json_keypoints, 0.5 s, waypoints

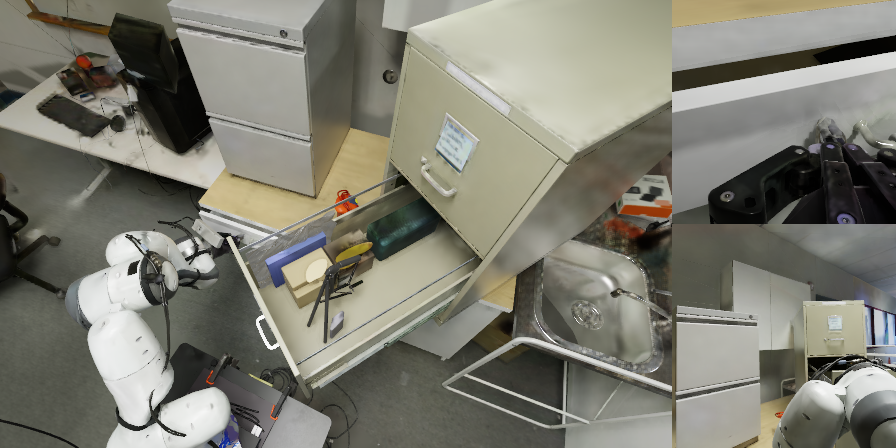R 612 307 -76, 85 -22 -47, -26 -97 -1, 0. Camera 109 -350 1113, 51 24 -83, 42 -91 0
{"arm": {"points": [509.4, 334.1, -19.2, 614.2, 317.1, -76.0, 609.0, 297.8, -76.2]}}

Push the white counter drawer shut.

{"arm": {"points": [561.4, 339.4, -21.9, 666.4, 321.8, -78.2, 661.2, 302.3, -78.1]}}
